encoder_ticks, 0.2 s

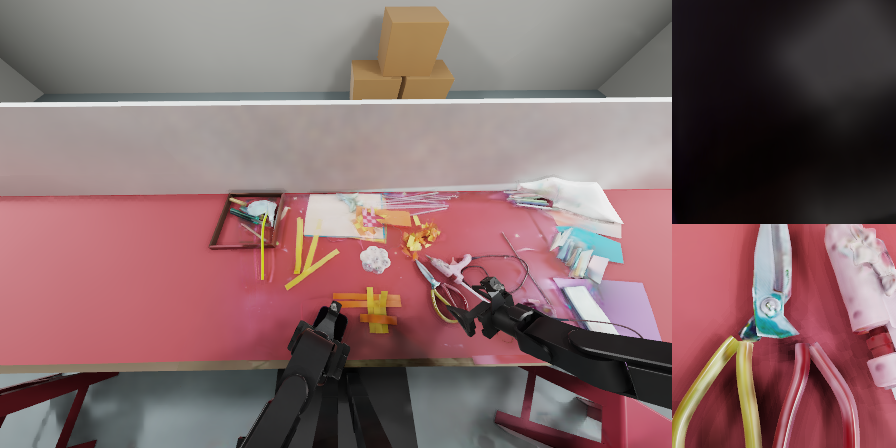R joints -1 75 78 -111 -54 -24 -6, 288 -329 75, 53 30 -79, 50 -87 1, 100. L joints -34 -4 -32 114 -13 6 -82, 179 66 44, 0 -1 -100, -43 -90 1, 89. Torso joints 32. Base. Camera 217 26 632, 49 0 -87, -1 -100 0
2033,2897,2931,781,1432,1772,1983,100,1659,1997,1682,3342,1903,2112,1116,89,32,0,0,2048

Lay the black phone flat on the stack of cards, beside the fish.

2033,2897,2931,780,1432,1772,1983,100,1688,1997,1727,3356,1930,2089,1087,65,32,0,0,2048
